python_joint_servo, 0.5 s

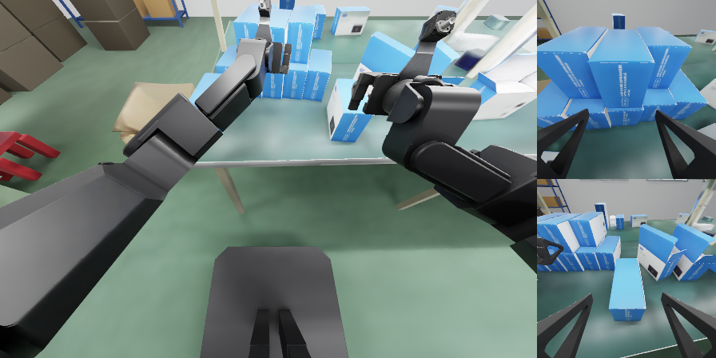R joints -45 42 57 -128 -6 -68 79, 566 -225 187, 93 -10 -34, -10 -99 0, 98. L joints 57 -8 -49 74 34 32 -44, 790 22 158, 91 -20 -36, -22 -98 0, 99. Torso joints 140. Base. Camera 217 27 382, 50 -1 -87, 0 -100 0
right.servo_j([-0.784, 0.726, 1.000, -2.237, -0.103, -1.190, 1.387])
right.gripper.move(0.098)
left.servo_j([1.002, -0.131, -0.863, 1.293, 0.590, 0.555, -0.773])
left.gripper.move(0.099)
torso.move(0.140)
base.move(0.000, 0.000, 0.000)

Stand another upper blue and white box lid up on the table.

right.gripper.move(0.100)
left.servo_j([1.016, -0.127, -0.857, 1.287, 0.590, 0.563, -0.767])
left.gripper.move(0.100)
